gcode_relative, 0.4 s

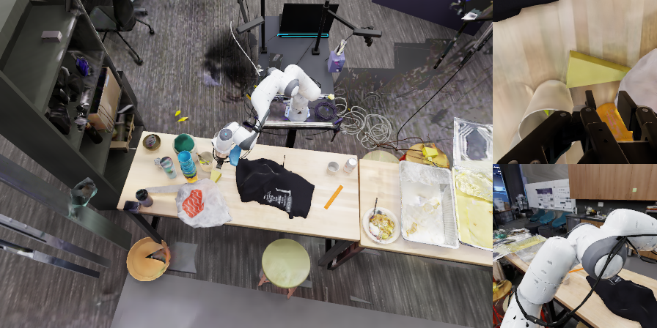R 525 -532 202, 1 -15 -99, 97 -24 5, 29. Camera 1412 -373 1897, -47 0 -88, 0 100 0

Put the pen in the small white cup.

G91 G1 X-75.0 Y-82.3 Z15.8 A-2.9 B1.7 C-3.4 S29.0
